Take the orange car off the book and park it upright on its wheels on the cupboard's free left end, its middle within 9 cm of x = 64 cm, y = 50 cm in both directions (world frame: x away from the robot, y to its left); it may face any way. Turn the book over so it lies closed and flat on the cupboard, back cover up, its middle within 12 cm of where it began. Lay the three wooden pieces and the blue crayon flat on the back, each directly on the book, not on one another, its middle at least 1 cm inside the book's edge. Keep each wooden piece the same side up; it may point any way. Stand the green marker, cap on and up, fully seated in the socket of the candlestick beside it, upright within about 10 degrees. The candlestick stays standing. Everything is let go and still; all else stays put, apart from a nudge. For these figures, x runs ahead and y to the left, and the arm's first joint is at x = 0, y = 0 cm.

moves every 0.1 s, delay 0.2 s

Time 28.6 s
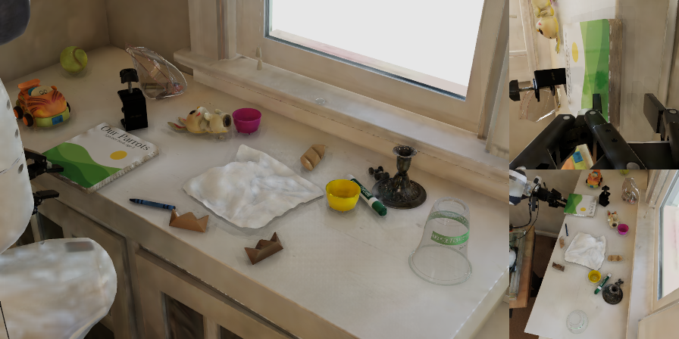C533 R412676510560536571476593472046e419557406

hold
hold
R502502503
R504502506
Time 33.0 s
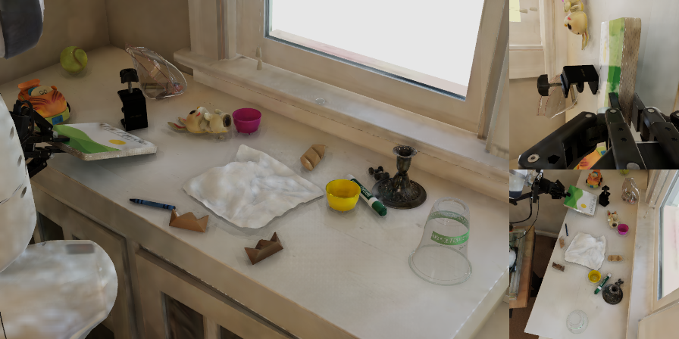C533 R415658516558541570480591463015e426556392

R508445484481485495485
R507458486481484495490
R504467487480483495490
R502472488480483495490
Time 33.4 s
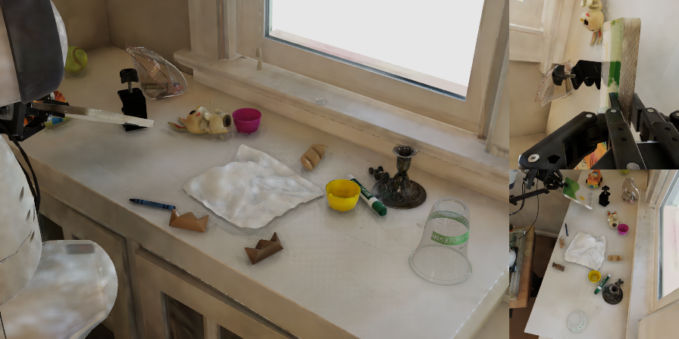C533 R417641514551554567490581442015e435557375

R500473490480482495490
R499472493480482495490
R499472493481481494490
R500473493481481493490
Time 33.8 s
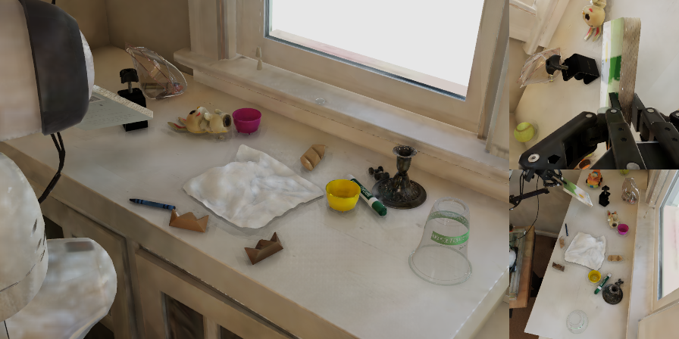C533 R419635512543565562507566426015e441559369

R501475492481481492490
R501476491481481492490
R501478491482481492490
R500479491482480492490
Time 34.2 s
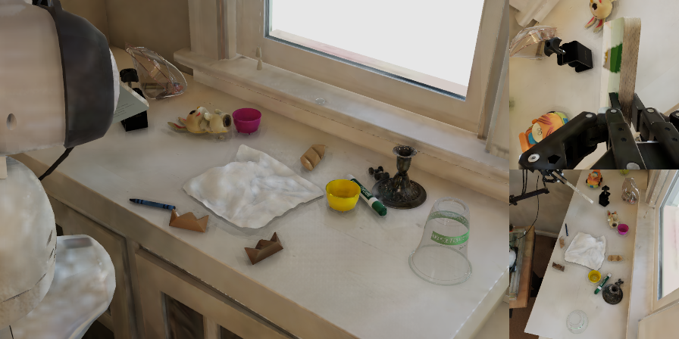C533 R420629512536573558528550418015e446560368

R499481491483480492490
R499482490483479492490
R498484490484478492490
R498485490485478492490
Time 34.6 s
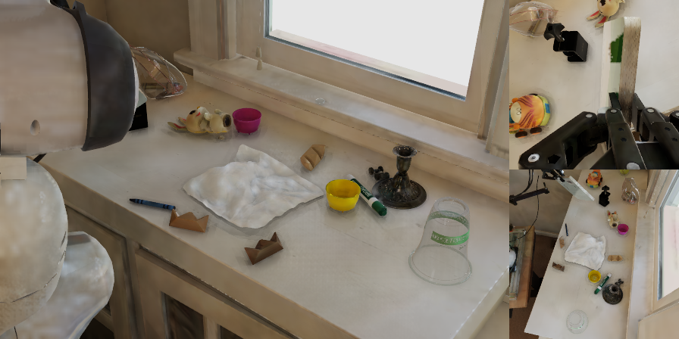C533 R422625512533579552550532420015e449561370

R497487490486477491490
R497488490486477491490
R496490489487477491490
R495490489487477490490
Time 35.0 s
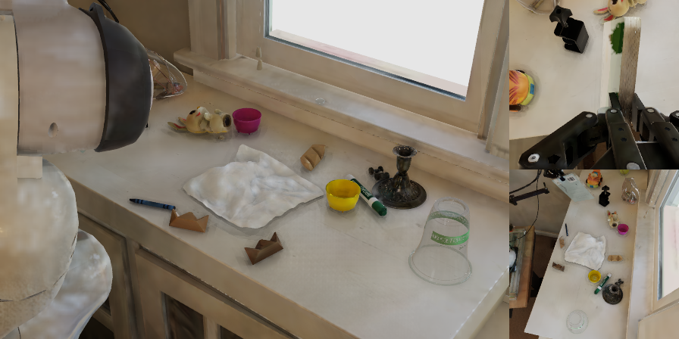C533 R423623511531582549570515430015e452561371

R495492489488477490490
R494493489489477489490
R495494489490478488490
R495495490491478487490
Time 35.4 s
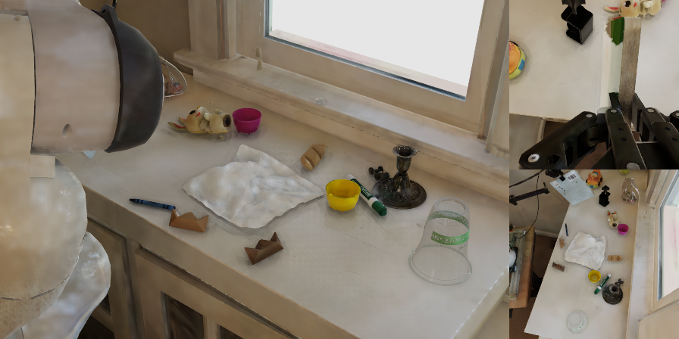C533 R423623511530583547586498449015e454562372

R496496490493477486490
R497497490494477485490
R498500489495477484490
R498503488495478483490
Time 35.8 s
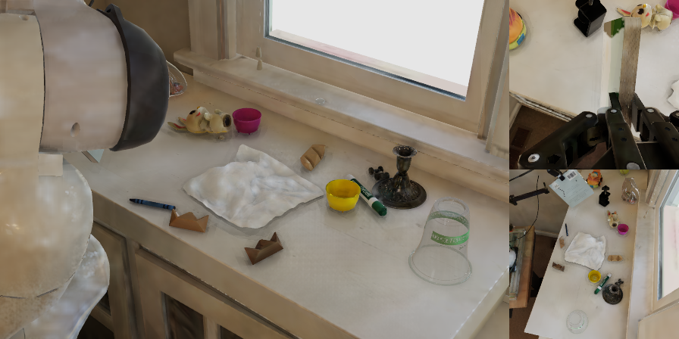C533 R422623510531583547594482470015e455562372

R497505488496478483490
R497506488497479483490
R496506489498479482490
R495506490498479481490
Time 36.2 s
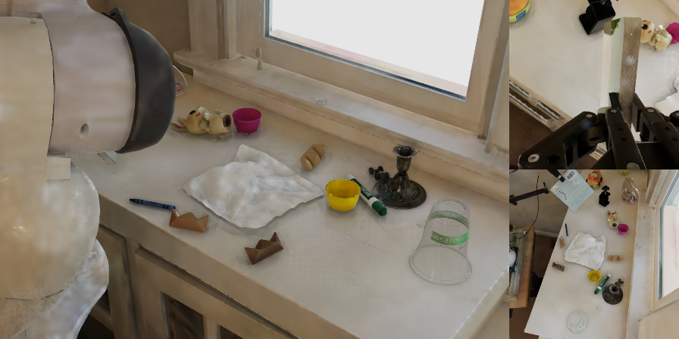C533 R423625510535579550593464493015e457562372

R493507490499480480490
R493508491500480480490
R493509491501481479490
R494509491502482479490
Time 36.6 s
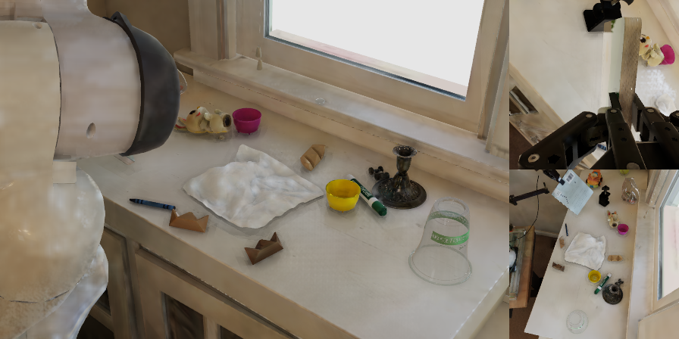C533 R423630509540573556583445512015e458563371

R495508491503483480490
R496507492503485482490
R498504493503487484490
R500501494502490486490
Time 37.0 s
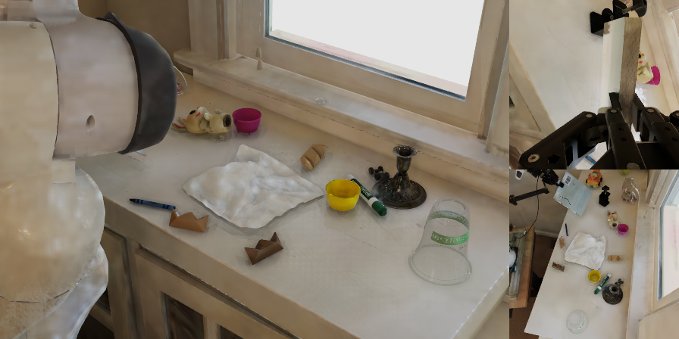C533 R421635508544563564565429525015e457563371

R501498495502491487490
R501497496503491488490e506504492
R501496496503493491490e506504493
R500496496503494492490
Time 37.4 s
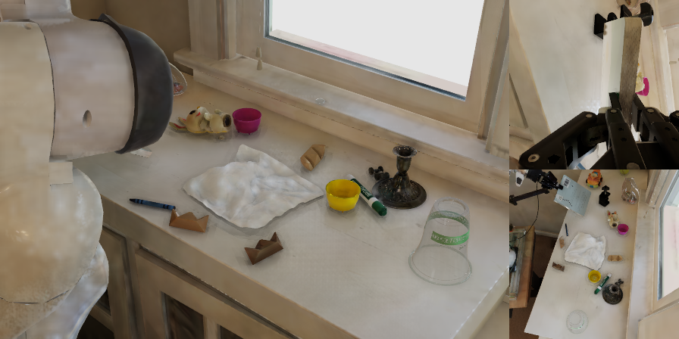C533 R420639506546556569551420531015e456563371

R500495497502495493490
R500492497502496495490
R499490498502498497490
R499489498503499499490
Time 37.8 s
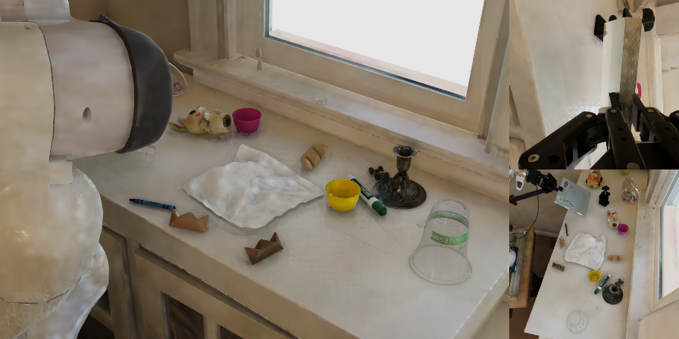C533 R420641506546552572543416534015e456562371

R500488499503499499490
R500488499
R501489498
R501492498
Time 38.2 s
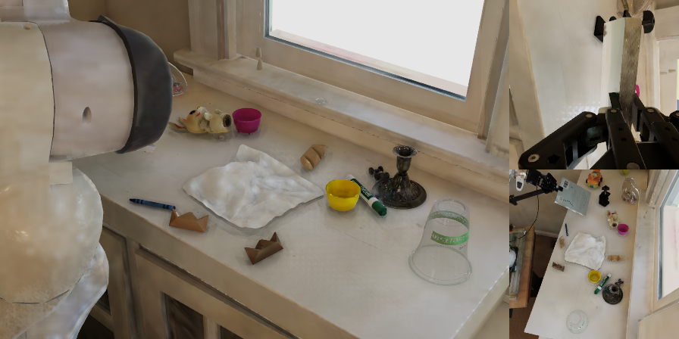C533 R420641506546551573541415534015e456563370

R503495498
R503498498
R504500498
R503500499
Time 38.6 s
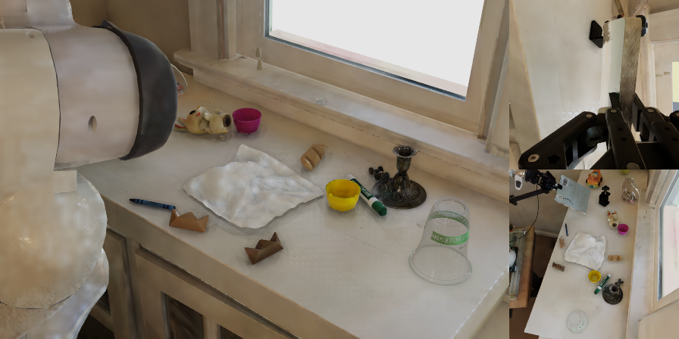C533 R419638506545550574541415533015e457563369

hold
hold
hold
hold
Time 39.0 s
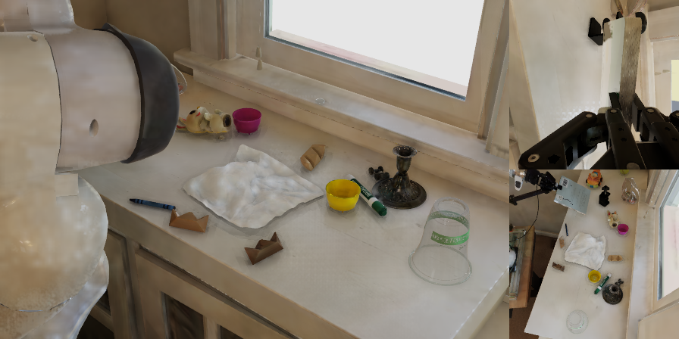C533 R420638505545550574541415532015e458564368

hold
R499504501500499498490
R499509501500499496490
R499520501502497491490
R499531502503496487490
R499539502503496486490
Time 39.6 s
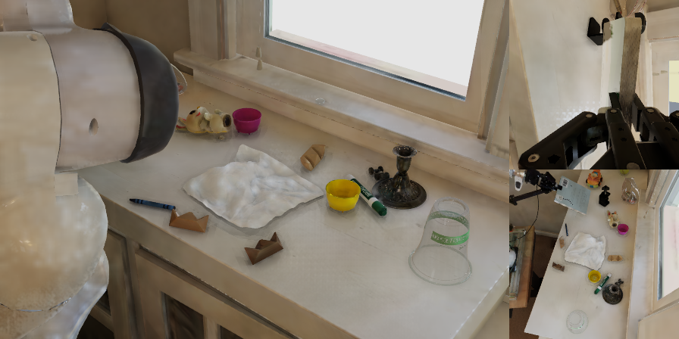C533 R420639505546548575538413533015e457563369

R499543502503497487490
R498541503503498491490
R498539504503499494490
R499536504502500498490
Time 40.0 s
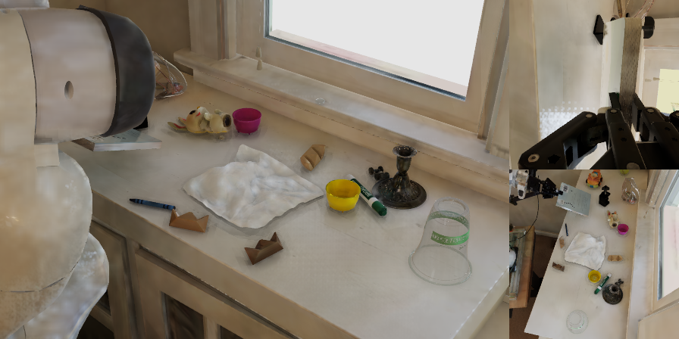C533 R420648505548539578522408532015e452560374

R500534504
R501533504501502501514
R501533505
R501534505501502502506
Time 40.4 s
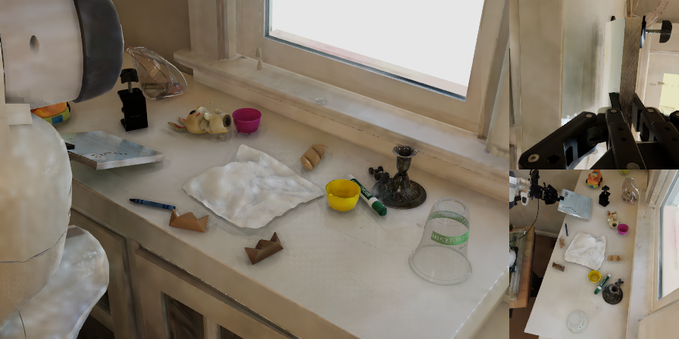C533 R420658505548536580517407532015e444557382

R501534505
R502529505500502502494
R502526505500502502505
R502524505500502502505
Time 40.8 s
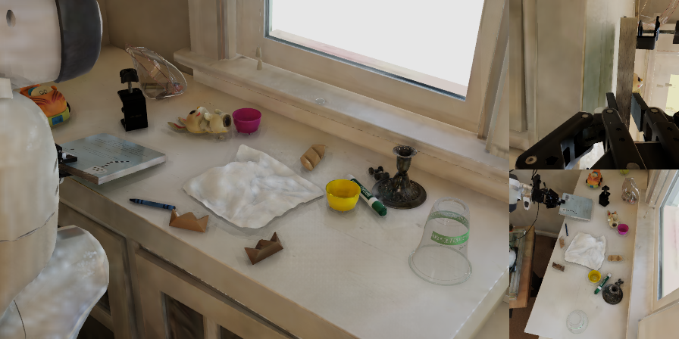C533 R420665505548535580517406531020e439556388

R502522505
R503521504500502502500
R503519504500502502500
R503519503500502502500
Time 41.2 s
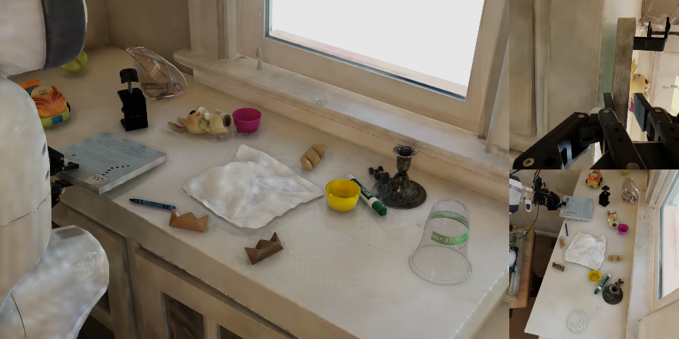C533 R420669506548535580517406531026e435555393

R503519503500503502500
R503518503500503502500
R503515503500502502500
R502513502
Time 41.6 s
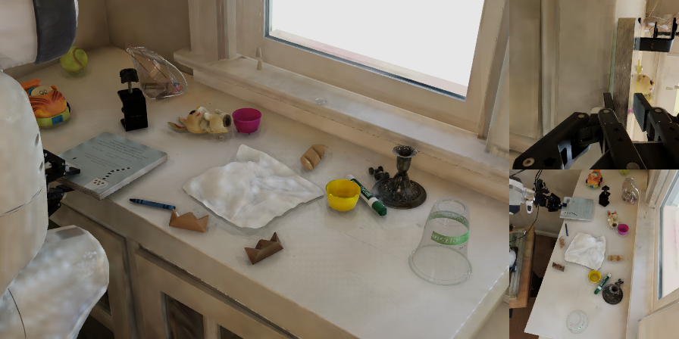C533 R420672506548535580516406531026e432555396

R502511502500502502500
R502509501500502502500
R502509501500502503500
R503509501500502503500
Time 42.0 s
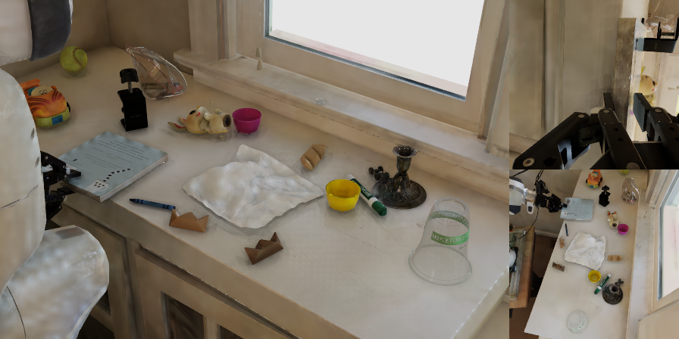C533 R420673507548535580516406531026e431556397

R502508501
R501507501
R500504501
R499504499
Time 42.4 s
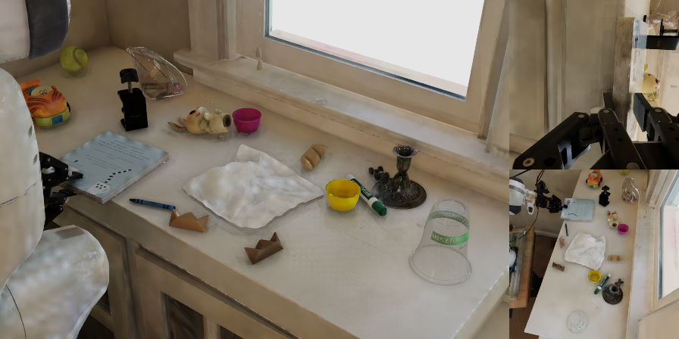C533 R421675507549535580518406530026e430556399

R499503498
R499503497
R499502498
R499502498
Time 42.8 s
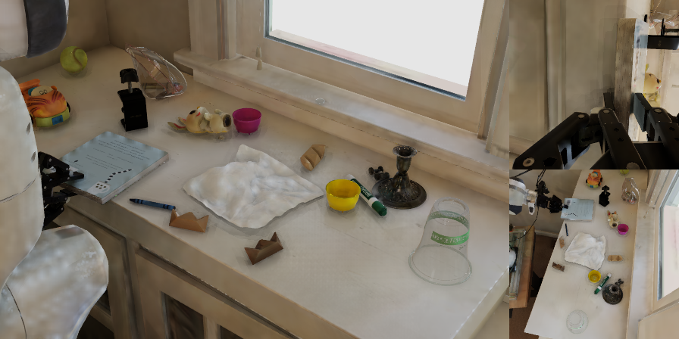C533 R421675508549535580519406530026e429556400

R499502498
R500502498
R500502498
R500502498
R500502498
R500502498
R500502498
R500502498
R500502498499500500524
R500501498499500500524
R500500498500500500521
R502497500501501499512
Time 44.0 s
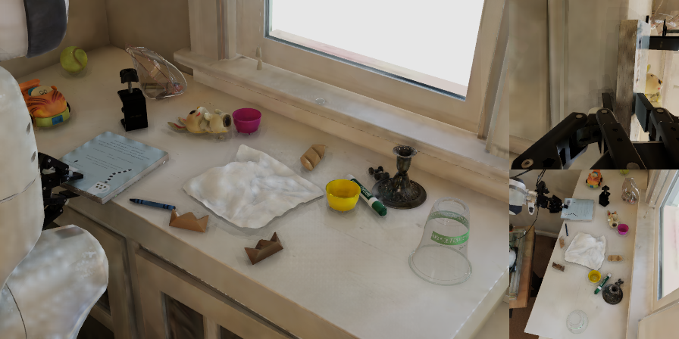C533 R420676507549536579519407531033e429556400

R502496501
R502496501
R502496501
R502496501
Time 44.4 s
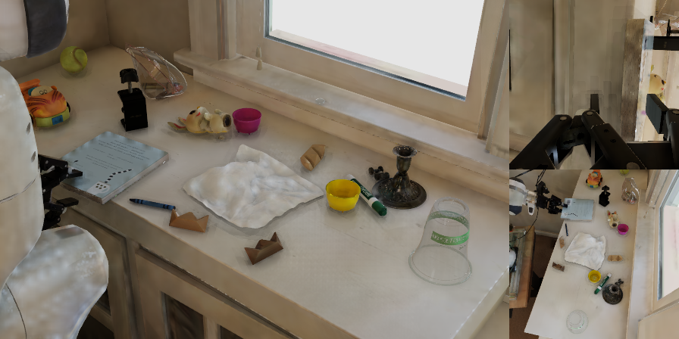C533 R420677507548537579519407531050e429556400

R502496501
R501496501
R500497501
hold
R496498496
R493498491
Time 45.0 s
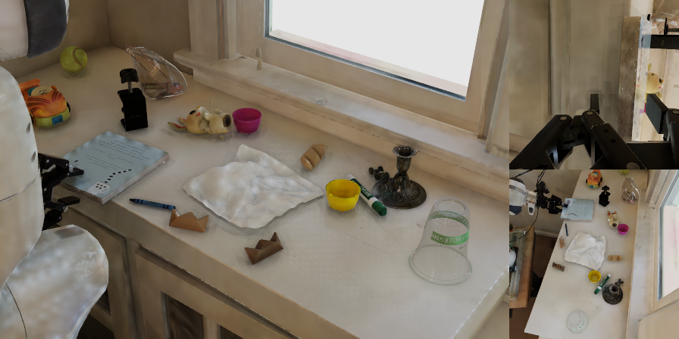C533 R421676507549536579519407531050e429556400

R487496481
R482494471
R484489469499500502500
R487484471499501503500
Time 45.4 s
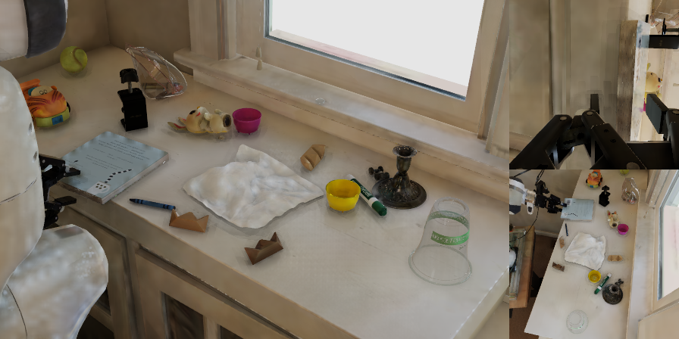C533 R419675505550536579520407530050e430556398

R495472480499503507500
R500462486499504511500
R504450489499505516500
R505444490498506519500
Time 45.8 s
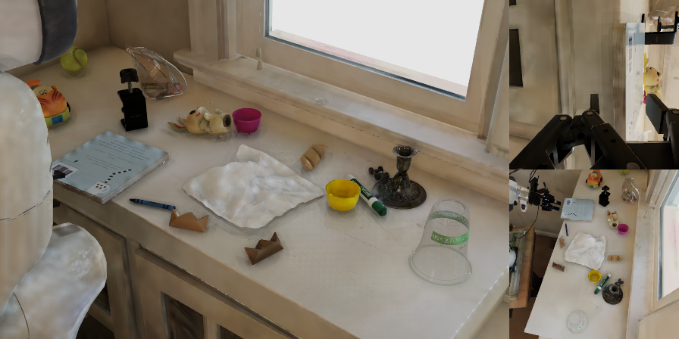C533 R415671499550538578526408528050e435556392

R505446490497506521500
R505450490497505521500
R503462493498503517500e539524453
R502473495498501513500e526519466
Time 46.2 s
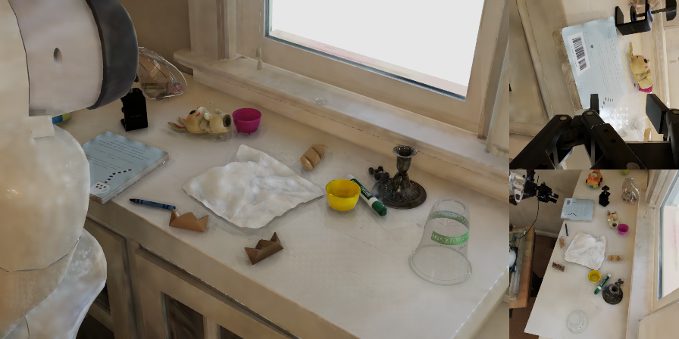C533 R416655498550545574543413524050e450559377

R501486498498499507500
R500495499497498504500
R499501500497498502500
R499504500497498501500
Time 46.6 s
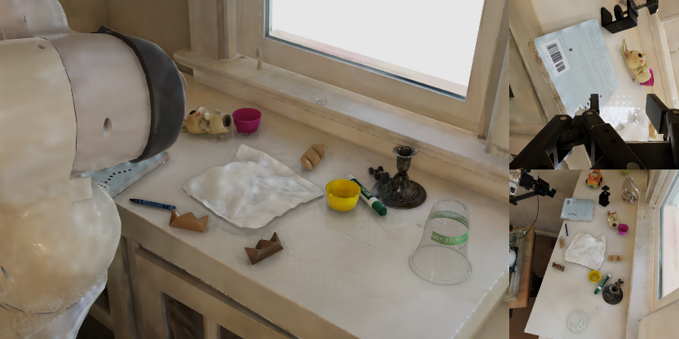C533 R417645496547551573555419521050e459565368

R499504500497498501500
R499504500497498501500
R500504500
R500502500
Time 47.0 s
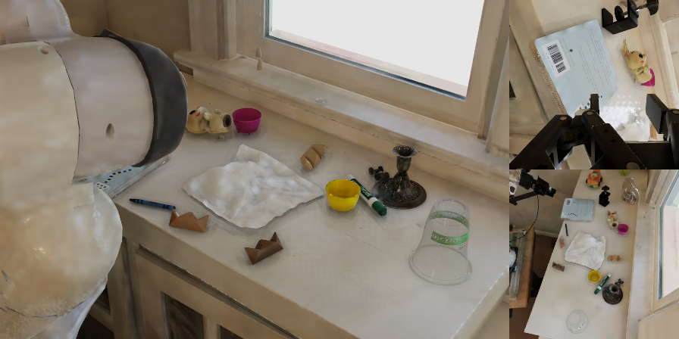C533 R417645496546552572555420522050e460565367

hold
hold
R502501500500501501500e499500500
R508502499500506504500e496499499
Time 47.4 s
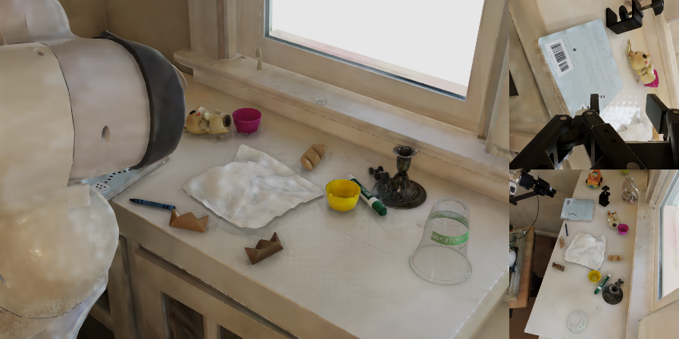C533 R417646496545553572555420524050e459565366

R517504499500513508500e491497498
R526505498500521513500e485495497
R534505498501529517500e479493497
R539505497502536521500e472491499
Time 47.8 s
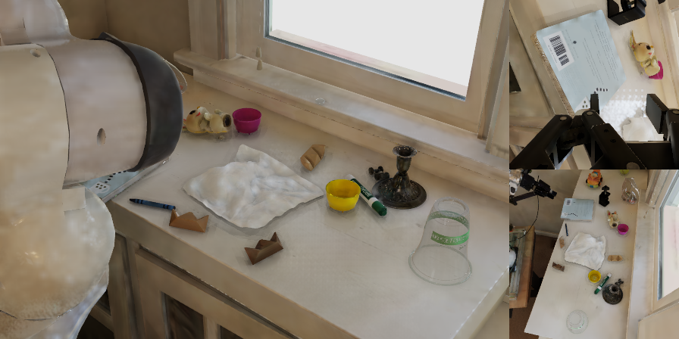C533 R420648495547557568560424522050e458565365

R541507495504543523500e465488502
R541509493505549525500e460486507
R539511492505554526500e457484512
R536512492506557527500e456484517
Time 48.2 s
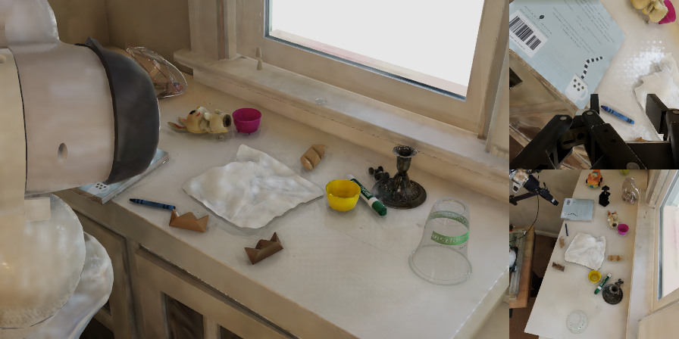C533 R433650492553569549580441497050e453564362

R532512492507560527500e457484522
R527511494507562526500e459484526
R522510497507563525500e462485530
R517509500506563524500e465486534
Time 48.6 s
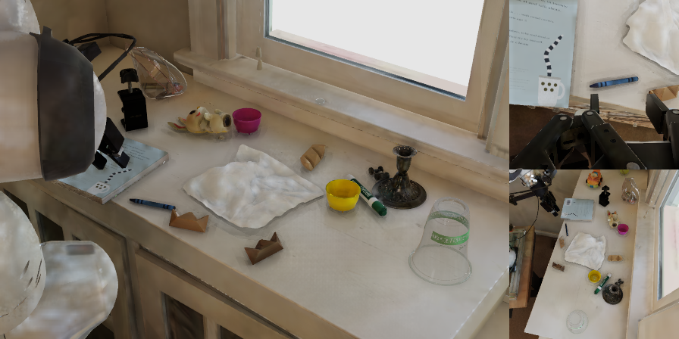C533 R445653487548585523580469448050e442562362

R513508504505562523500e469487536
R510506507504559522500e474489537
R507504511503555520500e479490536
R505503513502551518500e484492535
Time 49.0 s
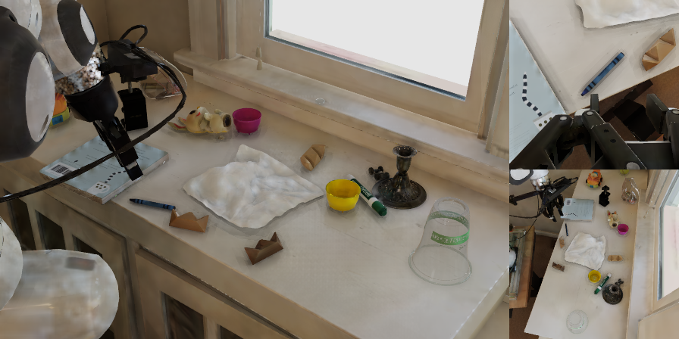C533 R451655485528596505540493408050e433559367

R503502513501545516500e488493533
R502502513499538514500e492494530
R500503511498530511500e495495526
R497504508497521507500e497496522
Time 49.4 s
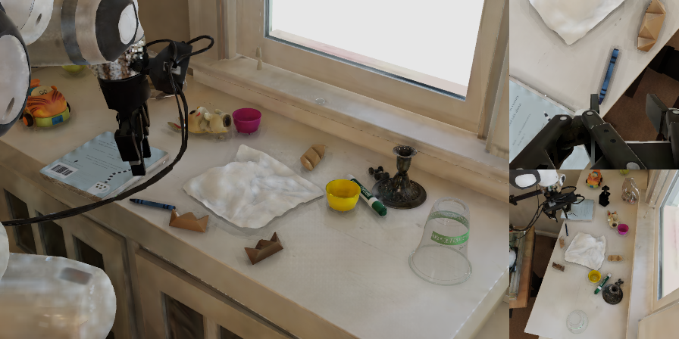C533 R455654488508600503492504400050e428557373

R494505504496513503500e499497518
R492506502495508501500
R491506501495506500500
R492506501495505500500
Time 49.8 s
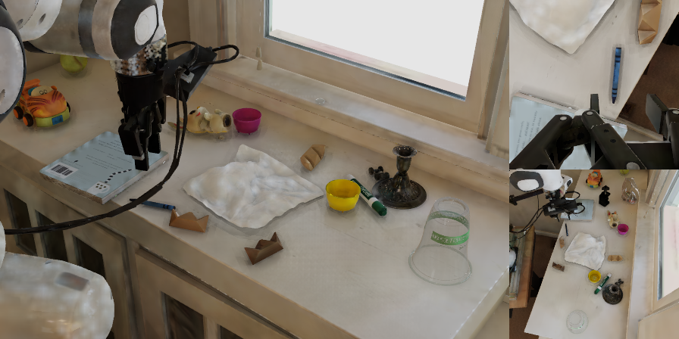C533 R457653490500600505474504404050e426557376

R492506500495504500500
R494505500495503500500
R496503499496502500500
R499501498497501500500
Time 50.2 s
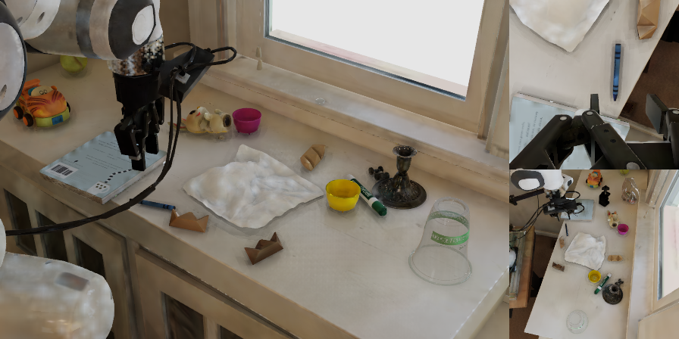C533 R455654491500600503471503404050e426556377

R500499498
R501499498
R501499498
hold
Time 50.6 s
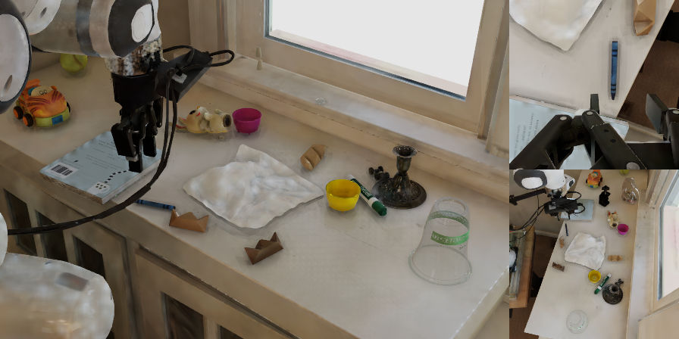C533 R454655491500600500469500405050e427556379

hold
R501505498
R502510498
R504523496500499500487
R506534495501499500487
R506531498501499500490
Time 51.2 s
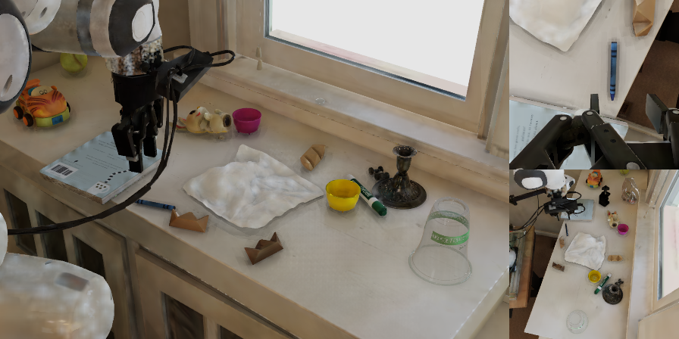C533 R454656491500600499469499405048e427556380

R506532499
R506529501503498500500
R505524502503498499500
R505523501503498499500
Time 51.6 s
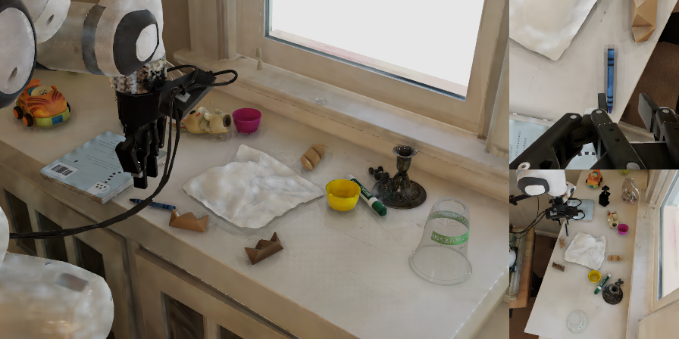C533 R455664489500600497468497405036e427556382

R504521501503498499500
R504520501503498499500
R504518501503497499500
R504515501503497500500
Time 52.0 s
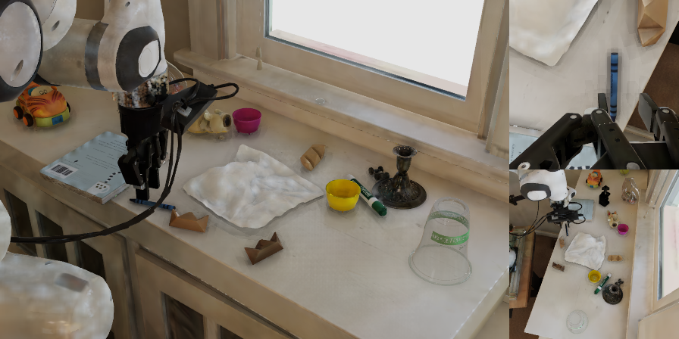C533 R455669489500600497468497405036e428555385

R504513501503497500500
R504513501503497499500
R504514502503497499500
R504513501503497499500
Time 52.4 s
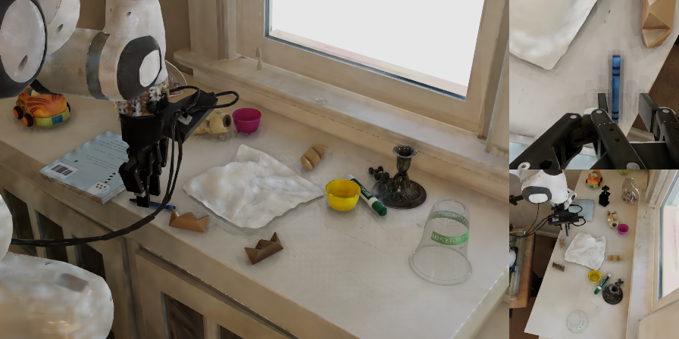C533 R455672489500600497468497405036e428555387

R504511501503497500500
R504508501503497500500
R504506501503497500500
R504505501503497499500
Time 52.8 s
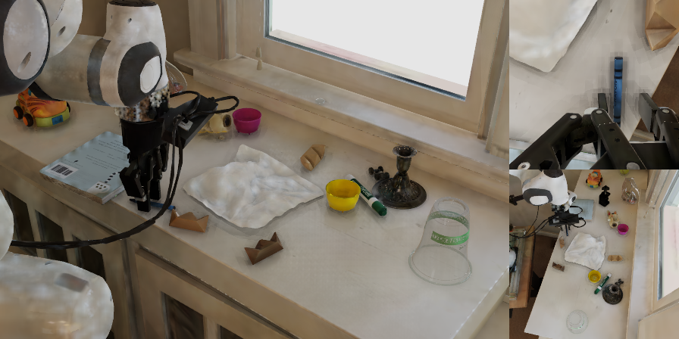C533 R455675489500600497468497405036e429555388

R504505501503497499500
R503504500502498500500
R502503499
hold
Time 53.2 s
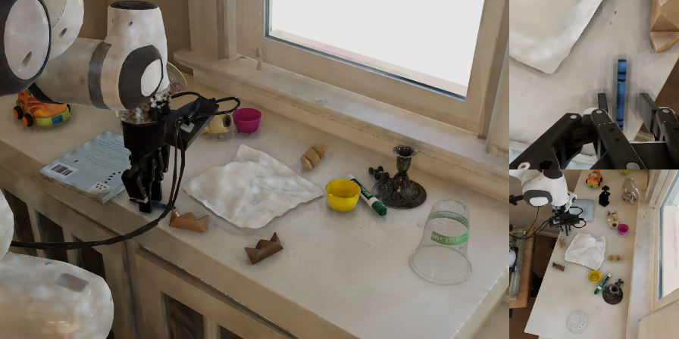C533 R456676490500600499469499405036e429555388

hold
hold
R498501499
R498501499500500500463
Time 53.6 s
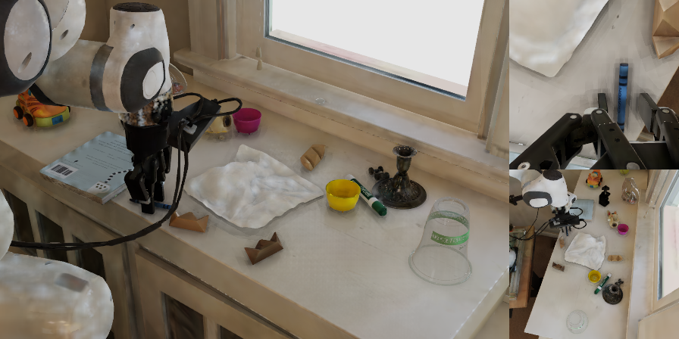C533 R457676490500600500470500405036e429555388

R498501499500500500463
R498501499500500500466
R498502499500500500476
R498499498500500500485
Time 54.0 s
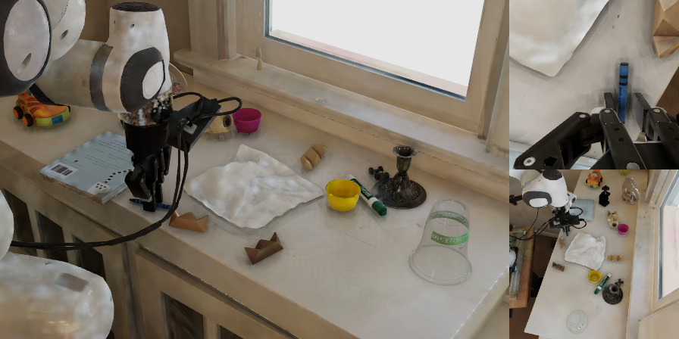C533 R457676490500600500470500405019e429555388

R498499499500500500493
R498499499500500500493
R498499499500500500493
R498499499
R498499499
R498499499
R498499499
R498493499
R499488499
R498475499
R498463500
